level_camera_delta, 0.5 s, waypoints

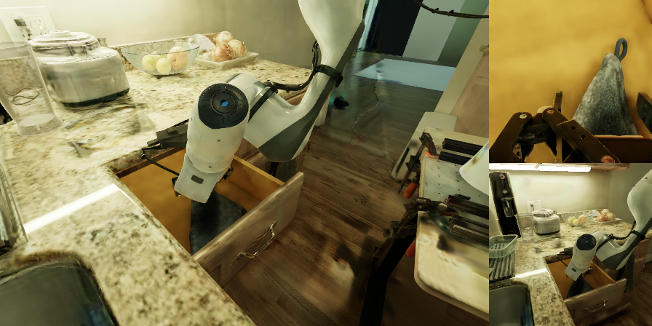R -117 411 453, -26 86 45, 87 1 49, 75. Camera 261, 0 59 81, 100 0 0

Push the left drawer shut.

R603326416500500499501
